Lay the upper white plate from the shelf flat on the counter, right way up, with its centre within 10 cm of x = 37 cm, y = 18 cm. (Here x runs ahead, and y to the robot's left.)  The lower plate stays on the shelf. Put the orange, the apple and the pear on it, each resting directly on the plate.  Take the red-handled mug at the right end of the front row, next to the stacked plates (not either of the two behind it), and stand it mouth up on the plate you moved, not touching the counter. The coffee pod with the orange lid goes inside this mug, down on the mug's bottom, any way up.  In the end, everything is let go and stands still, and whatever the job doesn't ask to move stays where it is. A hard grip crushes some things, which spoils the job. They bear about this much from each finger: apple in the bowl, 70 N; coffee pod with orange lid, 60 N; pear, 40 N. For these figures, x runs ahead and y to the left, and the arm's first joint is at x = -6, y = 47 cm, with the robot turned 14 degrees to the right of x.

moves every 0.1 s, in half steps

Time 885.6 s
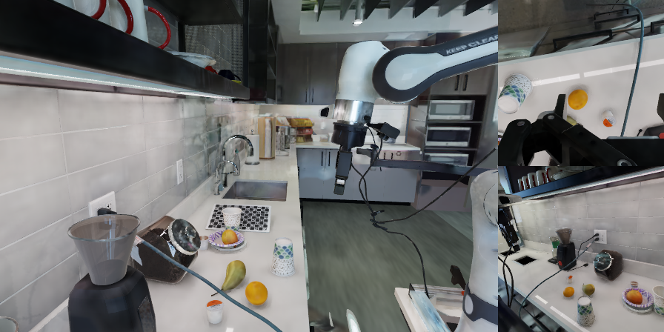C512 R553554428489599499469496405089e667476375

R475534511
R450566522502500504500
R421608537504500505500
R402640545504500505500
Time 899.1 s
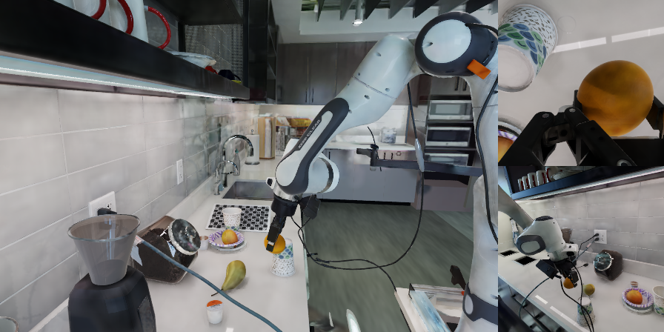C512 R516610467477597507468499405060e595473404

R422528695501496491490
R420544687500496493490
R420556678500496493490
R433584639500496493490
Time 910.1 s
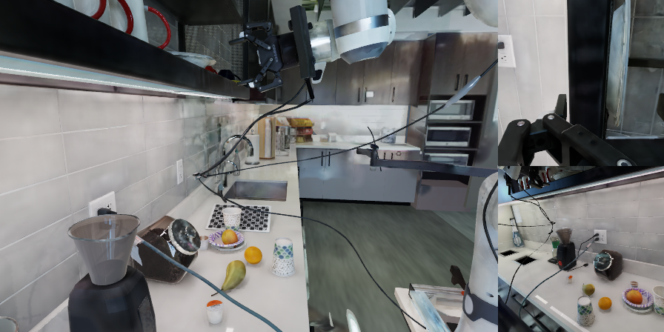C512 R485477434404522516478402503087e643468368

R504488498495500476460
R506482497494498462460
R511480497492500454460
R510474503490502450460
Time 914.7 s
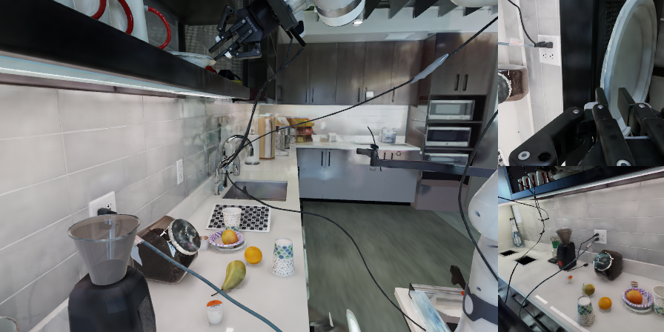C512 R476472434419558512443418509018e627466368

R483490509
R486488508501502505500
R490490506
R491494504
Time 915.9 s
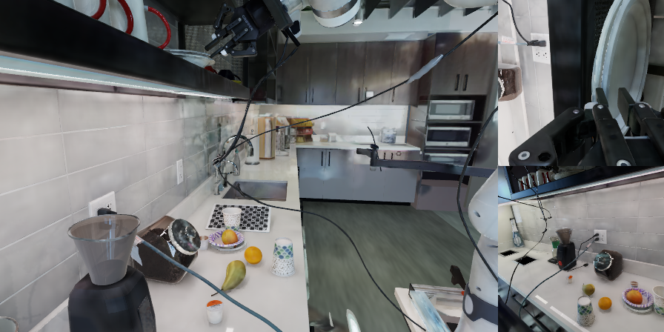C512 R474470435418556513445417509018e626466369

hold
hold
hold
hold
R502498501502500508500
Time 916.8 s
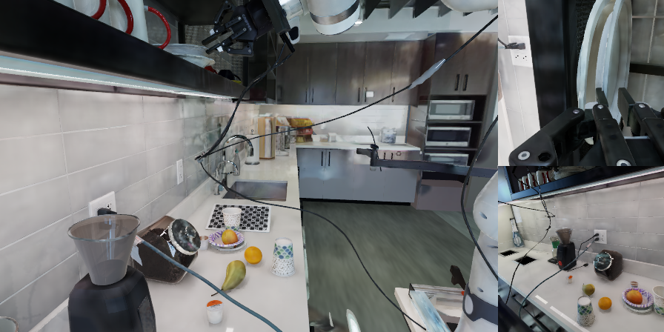C512 R472467435411543514458410508018e628466370

R514508499508500537500
R514508499510500531500
R510508499508500526500
R503506499507500516500
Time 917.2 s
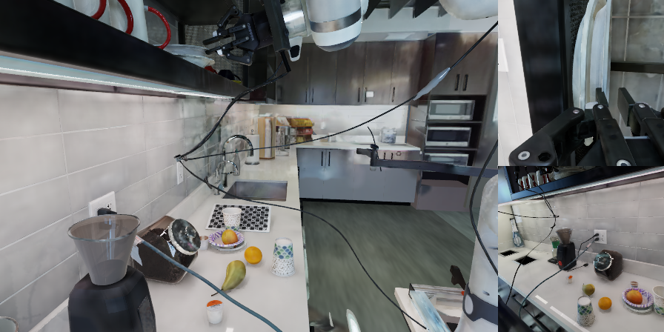C512 R472468435405527515474404506018e631465373

R495504501506498510500
R491504504505498503500
R488500505
R491496504
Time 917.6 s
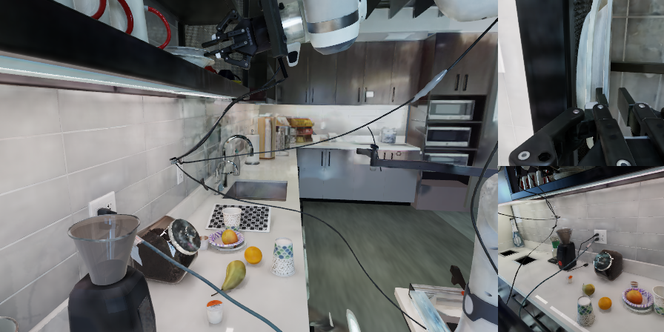C512 R471469436404525515475403506018e631465375

R494492503
R495492501
R497492501
R497492501
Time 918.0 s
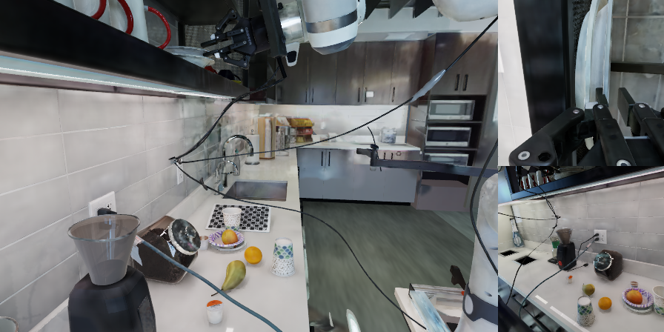C512 R471469436404525515476403505018e630465375

R497494501
R497496501
hold
hold
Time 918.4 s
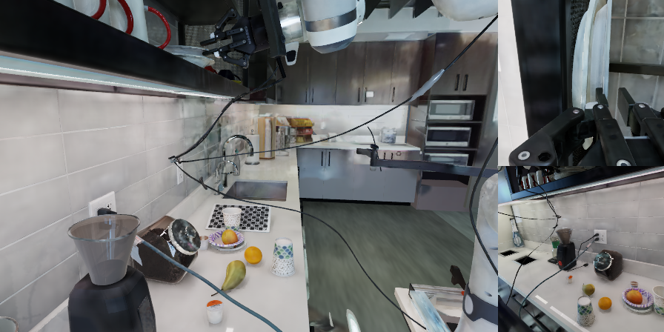C512 R470468436404524515476403503018e630465375

hold
hold
hold
R501500498500500500482
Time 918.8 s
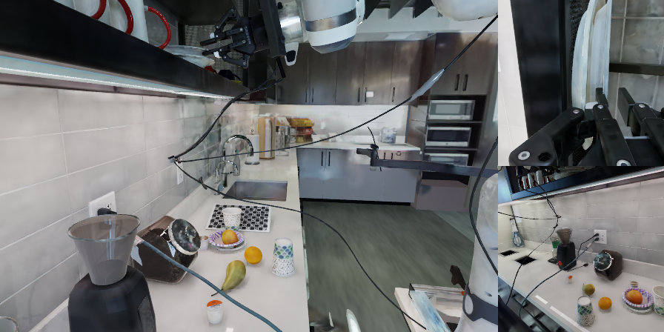C512 R470468436404524515476403503017e630465375

R501500498500500500482
R501500498500500500484
R501500498500500500494
R501500498500500500495
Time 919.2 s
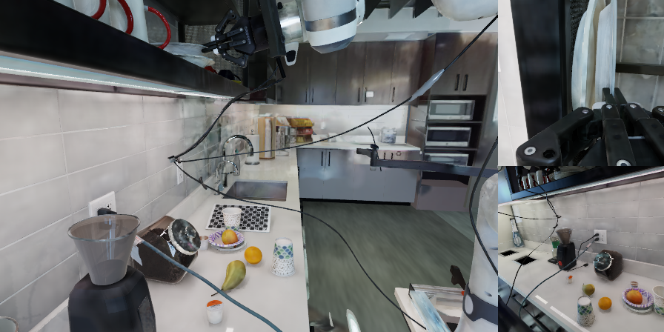C512 R470468436404524515476403503005e630465375

R501500498500500500495
R501500498500500500495
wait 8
R514478499499500502495
R527454497500500504495
R575444495500498504495
R618444492500496504495
R664464489498490499495
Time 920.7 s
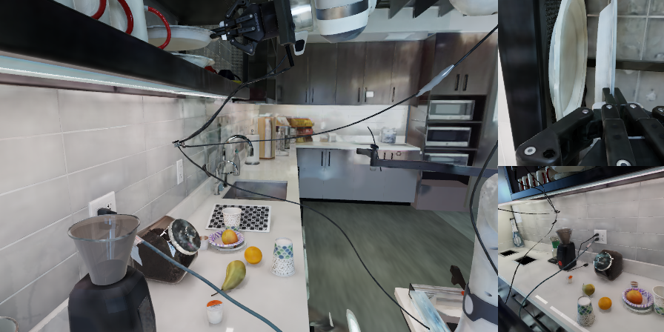C512 R478459436403519515481402502005e636466372

R696490484496486495495
R715510479496486491495
R720522475497484489495
R718538474497484489495
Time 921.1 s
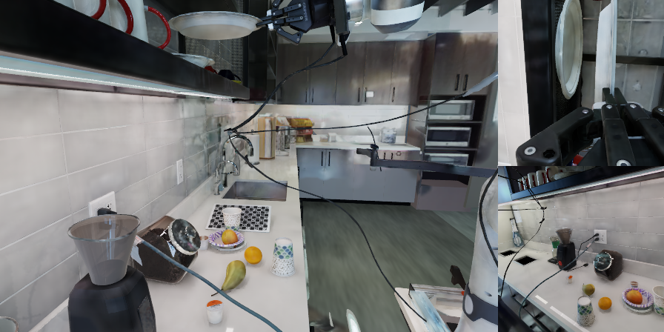C512 R506454436402519509481402500005e656474362

R713548475495484488495
R683596488495482488495
R651636499495478488495
R594680513497476489495
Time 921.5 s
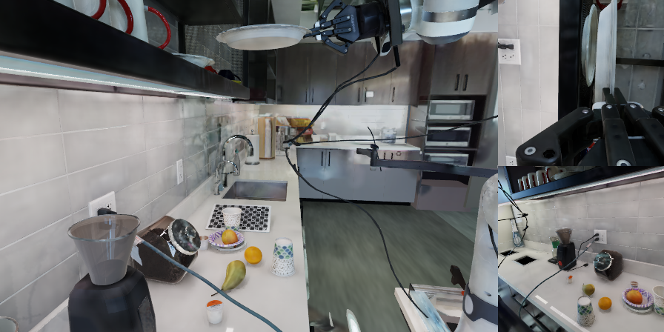C512 R530459437402521502479402499005e671484355

R549704519499474490495
R516712521499472490495
R501706519500470493495
R498698520499470495495
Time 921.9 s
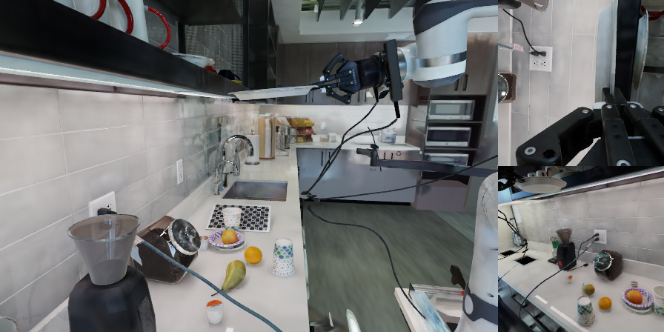C512 R536493444404525490475403496005e677487362

R498690524498470496495
R498686527499472497495
R498686527498474499495
R500686523498476499495
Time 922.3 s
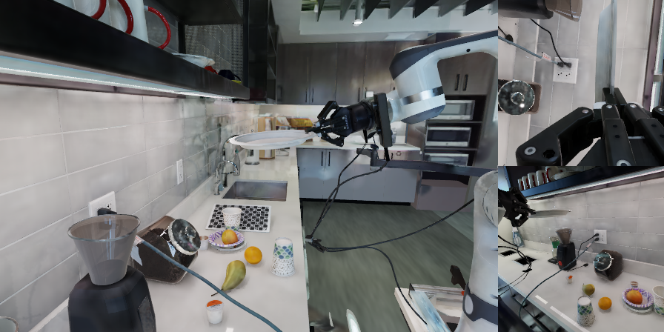C512 R536518449406526481474404494005e676483374

R501686522497476501495
R504688516497478501495
R507688516496482502495
R512690511496484502495
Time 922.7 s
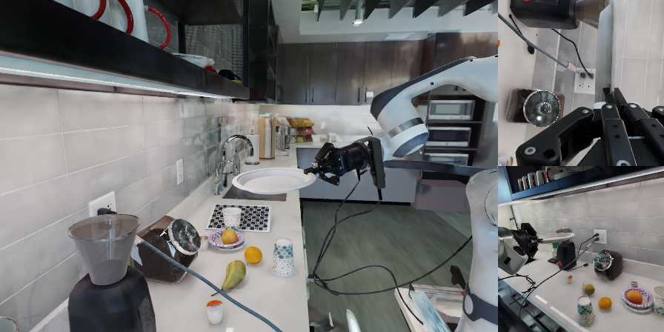C512 R537546452407525472476403492005e668476391

R515688511498486503495
R518688513499488502495
R517654519503490502495e330478614
R515636518505492499495e405512616
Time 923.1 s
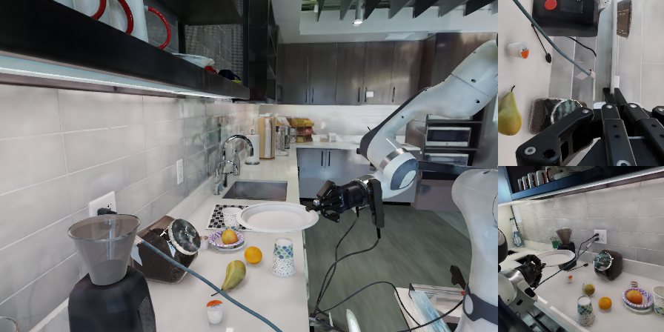C512 R540576451408521467480402495005e650473412

R516644516506492501495e499570645
R519658511501492505495e567624673
R521676503497492510495e603666685
R515682497491494516495
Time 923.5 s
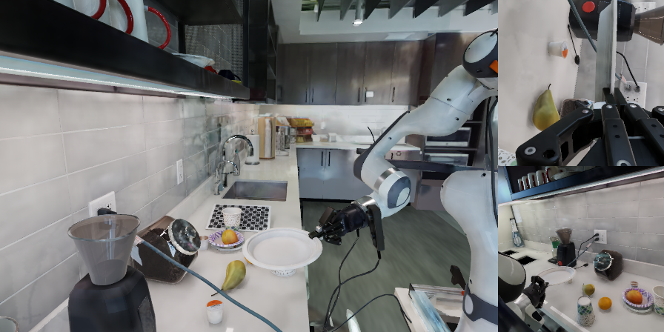C512 R544598453410526464476404489005e648482429

R503674499488498516495
R494666503491500516495
R489650507493500512495e557688605
R488634509497498510495e539666580
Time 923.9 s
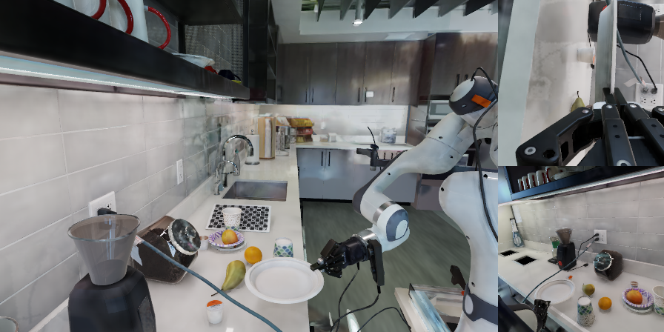C512 R545622451409521464480402493005e658506448

R489602512499498506495
R492576514
R496558511
R499548509
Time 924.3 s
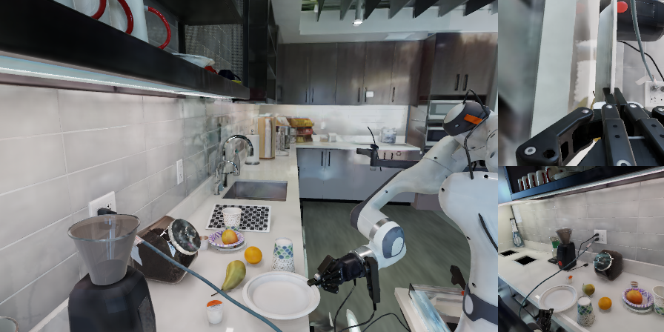C512 R543633452408518464482402495005e660519454

R502546508
R503546506
R504536505
R503526502
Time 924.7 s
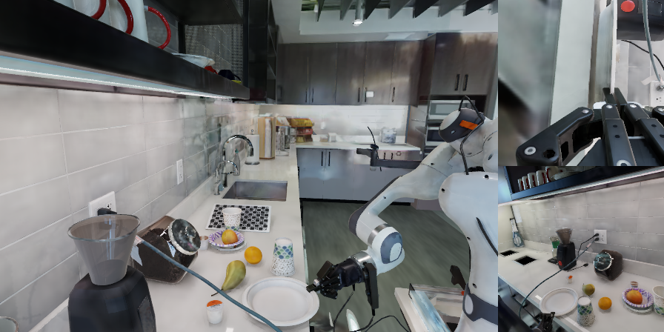C512 R543638453408519464482402495005e660524456

R505516503
R505512503
R508510502
R508510502
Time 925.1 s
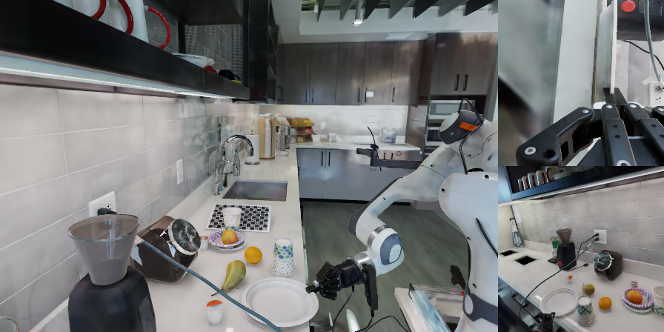C512 R543639453408518464483402494005e660526457

R508508502
R506508501
R506506501
R506506501
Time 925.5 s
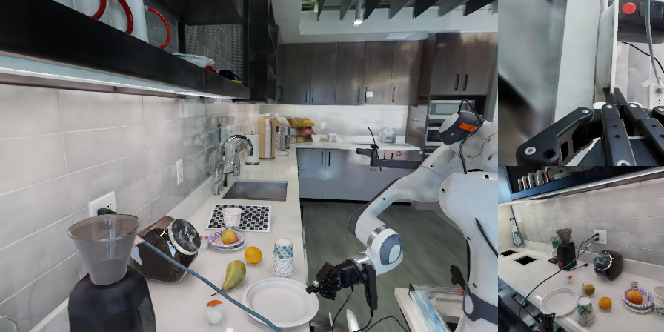C512 R543639453409518463483402493005e660526457

R506506501
R506506501
R504506500
R504506500
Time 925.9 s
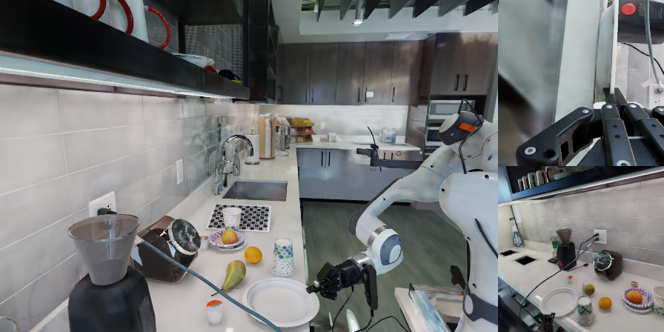C512 R543640453409518463484402493005e660526457

R504506500
R503504499
R503504499
R503504499
R503504499
R503504499
R503504499
R503504499
R503504499
R503504499500500500514
R503504499500500500510
R503504499500500500510
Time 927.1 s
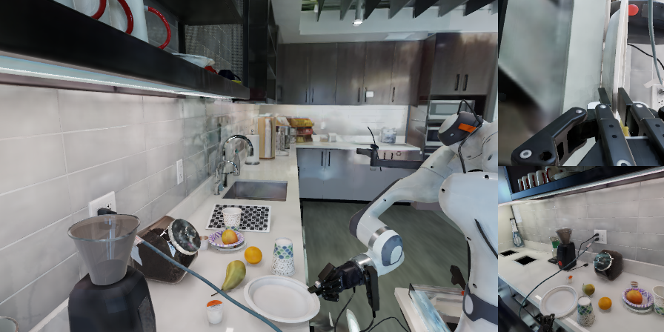C512 R545641453409519463482402493016e660527457

R493492500
R487486499
R487484499
R488486500
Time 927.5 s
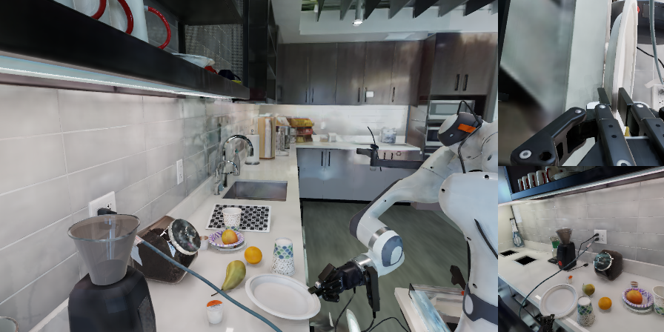C512 R544641453409519462482402493016e660527457

R491488499
R496492500
R500494500
hold
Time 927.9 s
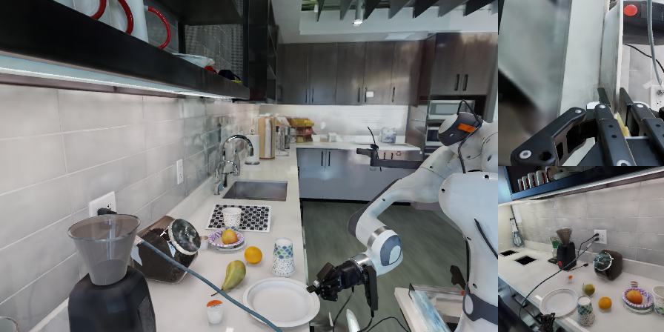C512 R544641453409518462483402493016e660527457

hold
R515494506
R530490513
R544488516
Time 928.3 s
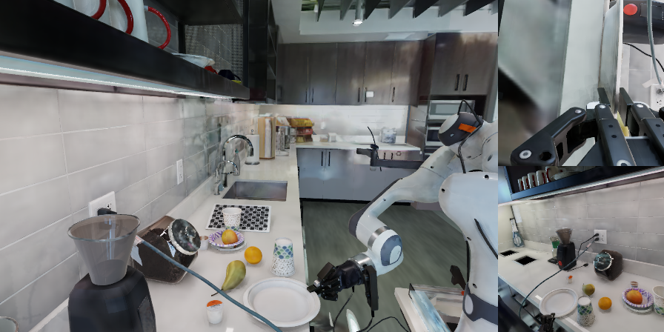C512 R544640454409518463483402493016e660527457

R555486520
R559474518
R555462516
R543430509
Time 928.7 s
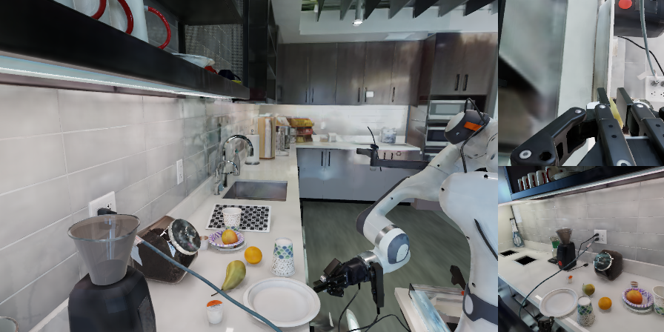C512 R550638457408516465485401494016e664524454

R532402500500494496500
R524392491501494494500e508392447
R520396486501494494500e505392443
R522426483500494493500
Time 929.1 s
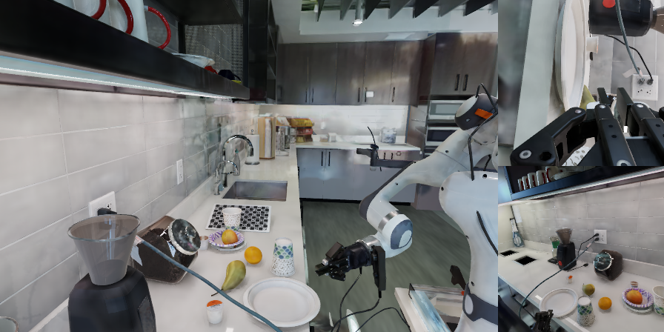C512 R551624459408516465485401493016e665514449

R520460482500496493500
R519482483499496495500
R512490486
R510490490
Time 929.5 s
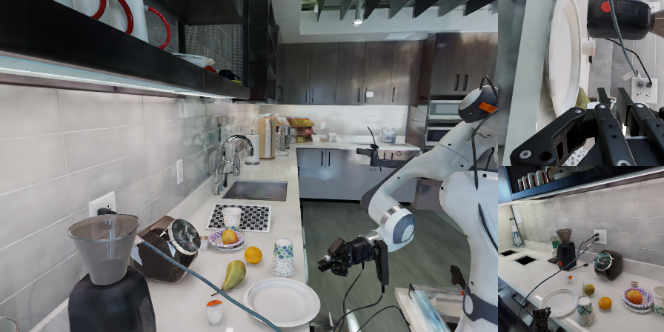C512 R552622458409518464484402493016e665509447

R509490492
R511492493
R509494496
R506496497
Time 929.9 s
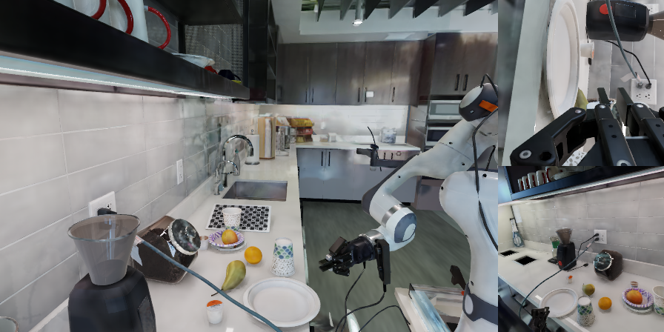C512 R553621457409518463483402494016e665508446

R504498498
hold
hold
hold
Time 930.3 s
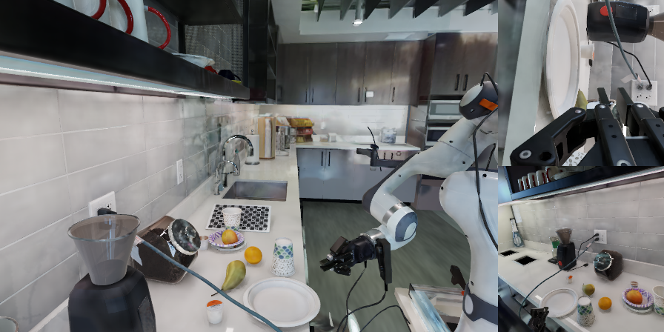C512 R554620457409519463483402493016e664507446

hold
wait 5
R495492497511494493540
R493482492522488485540
R491470483537482475540
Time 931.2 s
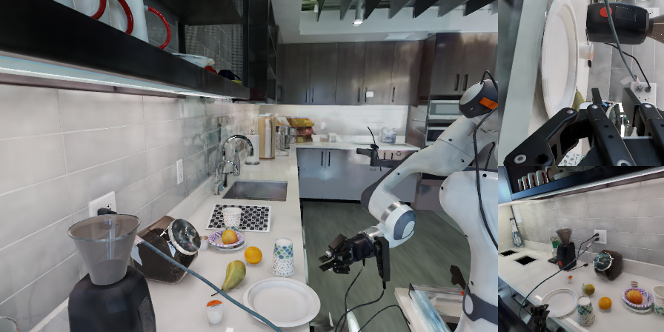C512 R552618457410521461482402490032e663504444

R496466475551476465540
R503464467559472458540
R508466463561472454540
R514470464563472451531
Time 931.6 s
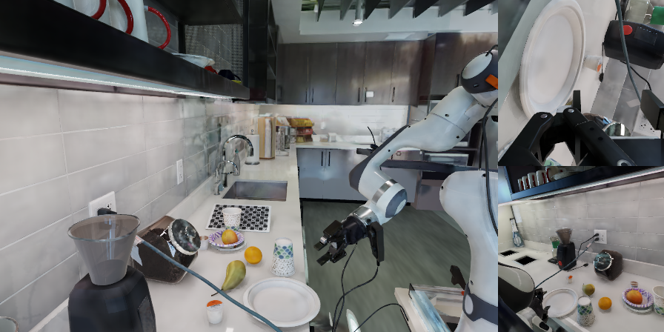C512 R548610454419542458473411464067e652487435

R517474466563472451522
R524478470564472449513e325368307
R529486473564472449500e412408333
R526478478569468450500e491446361
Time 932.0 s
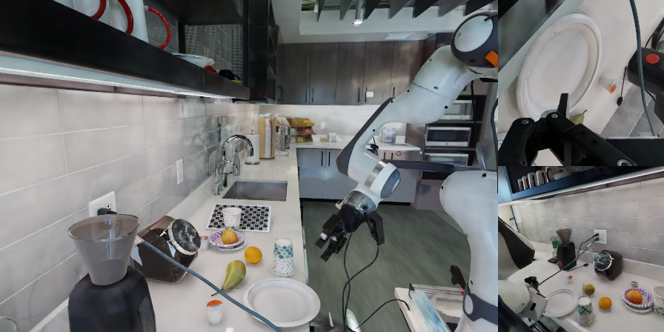C512 R549608448435565461462427444084e628470415

R509452489575464454500e575472382
R479424497583456460500e633484406
R456408500586450464500e667490430
R433410508586444467500e668492465
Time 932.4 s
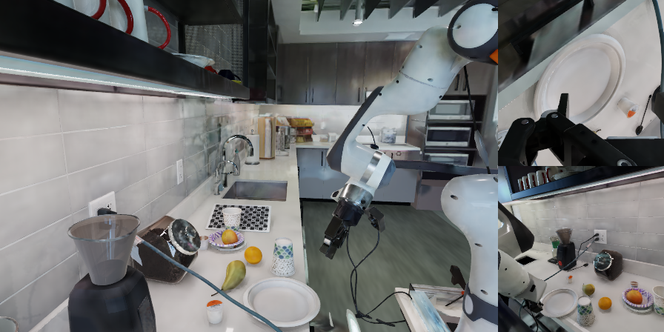C512 R552608447452581467459446426084e614466397

R417416512588436468500e654494497
R391428525585426473500e614496531
R371442536579420479500e568500558
R351466554565420487500e502508580
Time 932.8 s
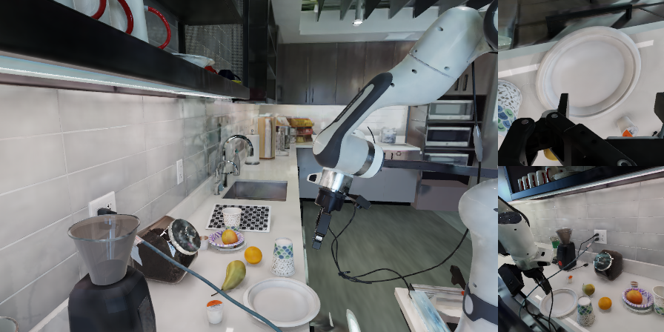C512 R545602448471594482477475406084e617465388

R345492568548426493500e439518589
R354528589527432497500e373536588
R356554606517434498500
R348570615510432499500e293578563
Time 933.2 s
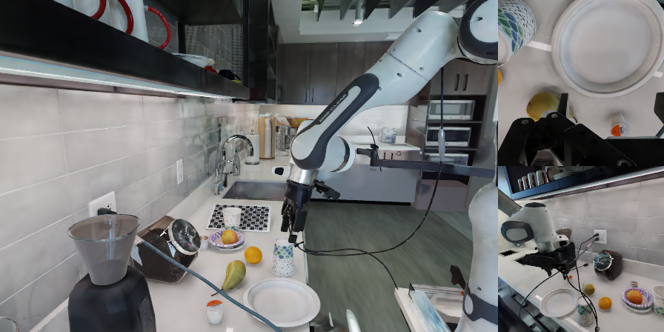C512 R526598455479598493513495401084e611466397

R340576613508428498500e274598540
R337574607505428499500e266612513
R338568600505430499500e265626487
R355558587504438500500e279620458
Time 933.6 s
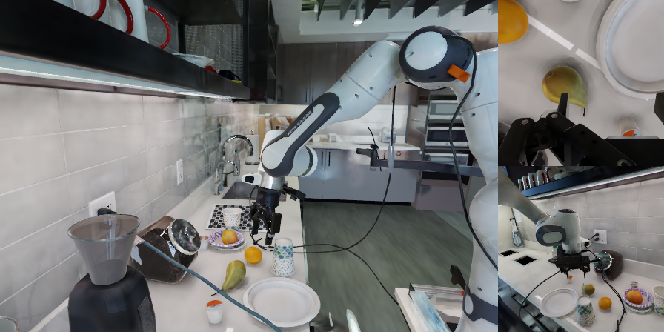C512 R507607469484598490545498411084e596477417

R374548577504446500500e292614433
R411534555504464500500e316586403
R440520537504478500500e339562379
R460510521504486500500e353542362
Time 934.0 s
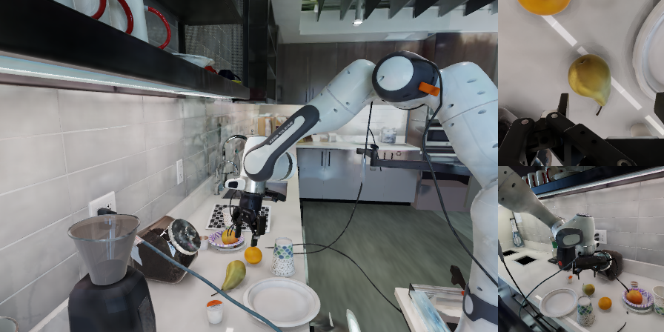C512 R495613477487598488561498421084e587488427

R471502513503490502500e361530353
R476498509503492502500e366524348
R479498509503492502500e366524348
R483502506502494501500e369522348
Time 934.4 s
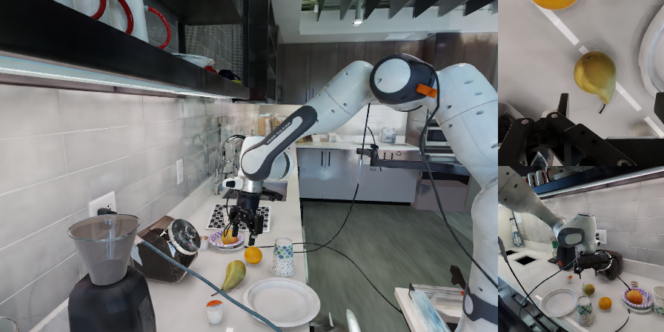C512 R492612478487598488564500423084e586489428

R490504506e370522349
R498506508e375520349
R505504512e379516349
R511502513e382514349
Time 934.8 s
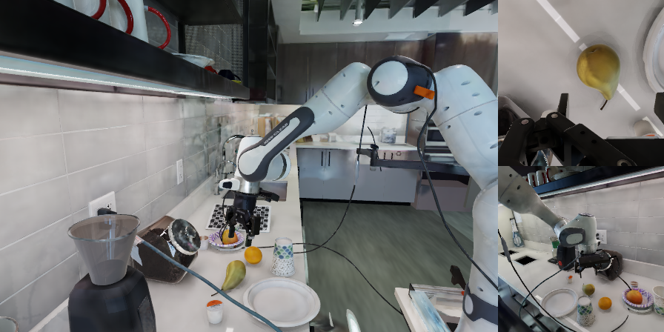C512 R490613477486598488565500424084e585490428

R512500511e383512347
R510500510e383510347
R509500508e383510347
R508500507e383510347
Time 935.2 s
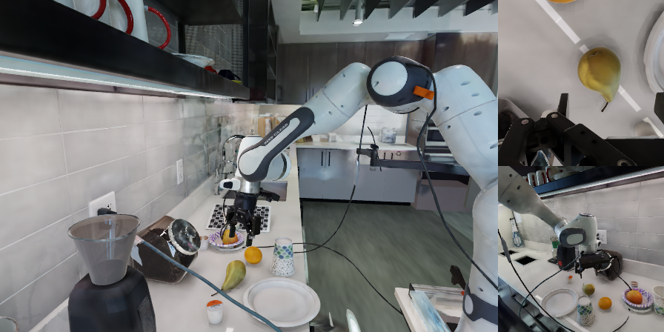C512 R490613478486598488565500424084e585490428

R509498505e381510346
R507498504e381510346
R505498503e381510346
R504498500e381510346
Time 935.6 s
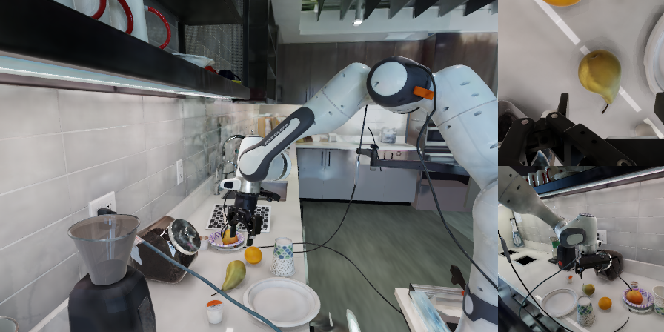C512 R491613479487598489565500424084e585490428

Re381510346
Re381510346
Re381510346
R500498496e381510346
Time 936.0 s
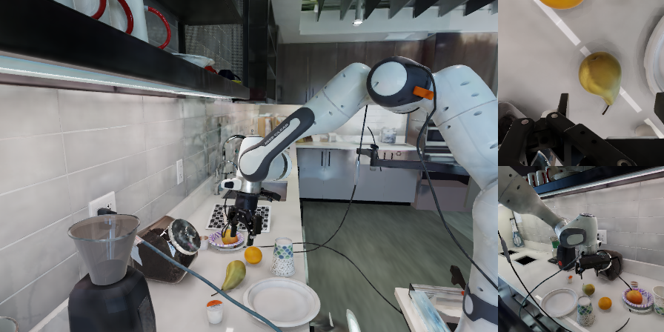C512 R492613479487598489564500423084e585490428

R500498496e381510343
R499498495e381510343
R499498495e381510343
R498498492e381510343
R498498492e381510343
R491520488500496500500
R482542483
R474576478500494500500
R460606472502492501500e479568557
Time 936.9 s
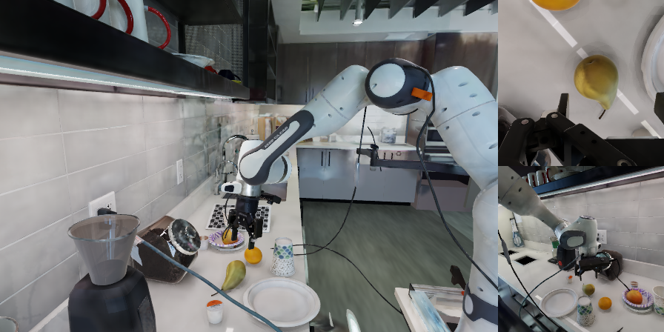C512 R493618478489599488566498425084e584492430

R457612478502494504500e481576565
R451604481500498507500
R449584489497502510500
R447564492498502511500
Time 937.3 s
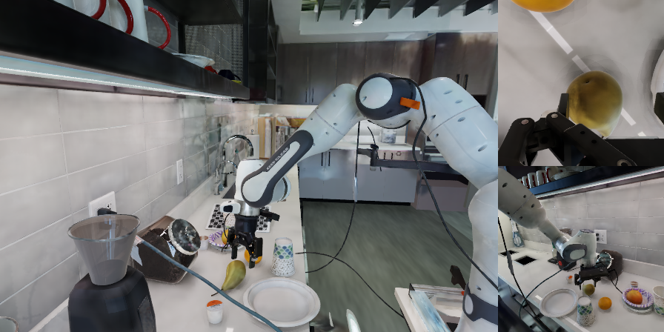C512 R493632476492599488567497426084e582499436

R445552491499502509500e497562549
R447550488499502509500e503562550
R449536489498502511500
R454524492497504512500
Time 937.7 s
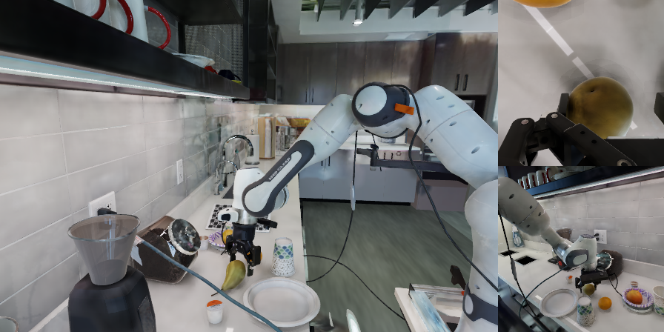C512 R491638475492599489568497427084e583504440

R456514493498504511500
R455506490498502511500
R454504487498502511500
R456504488498502511500
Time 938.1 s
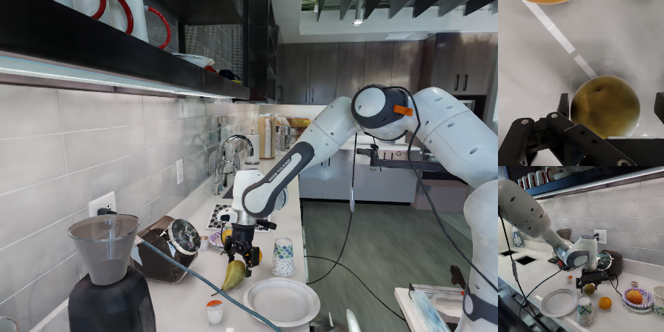C512 R490639475491599489568498426084e583506442

R466506492499502509500
R479506497
R491506499
hold
